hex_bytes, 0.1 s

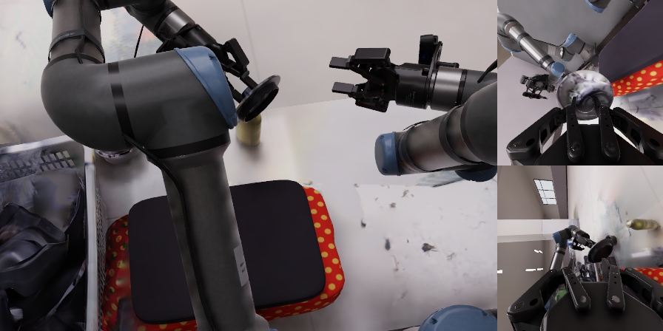R 157 776 648, -92 21 34, 19 98 -7, 60. L -5 873 685, 74 29 -61, -50 84 -21, 38. Camera 1213, 0 86 51, 100 0 0

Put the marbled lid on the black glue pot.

8008008008008008005027E78D07FF74B7F08F1FEB
